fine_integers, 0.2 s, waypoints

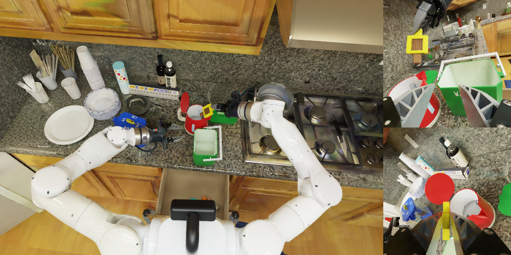R 580 -86 261, 50 70 -52, 36 -71 -60, 9. L 480 57 186, 30 -92 -26, -93 -22 -31, 34. Camera -104 6 1113, 55 1 -83, 3 -100 1
58024,-8608,26053,-22223,-1857,-8156,929,48007,5719,18616,15051,-15121,14649,3418

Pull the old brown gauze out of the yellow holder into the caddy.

57579,-9831,25406,-21411,-2030,-7965,0,49826,4289,20385,14910,-15105,15608,3364
